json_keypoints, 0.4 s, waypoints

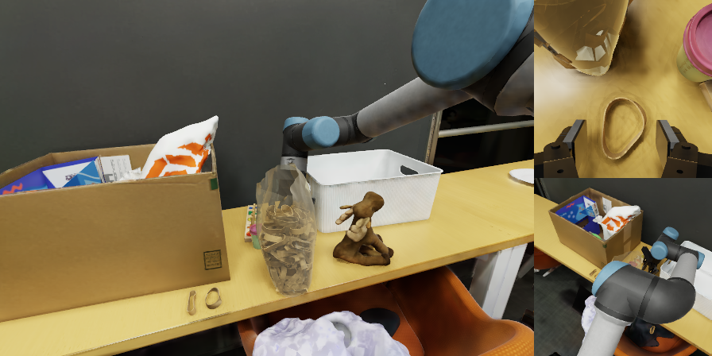R 767 52 37, -22 29 -93, 82 58 -1, 49. Camera 248 447 420, 79 -50 -34, -55 -84 -4
{"arm": {"points": [794.2, 16.9, 148.2, 739.4, 32.4, 37.2, 795.4, 72.0, 36.2]}}

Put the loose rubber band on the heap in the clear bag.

{"arm": {"points": [790.8, 22.3, 138.0, 752.2, 49.4, 26.8, 775.6, 66.0, 26.4]}}
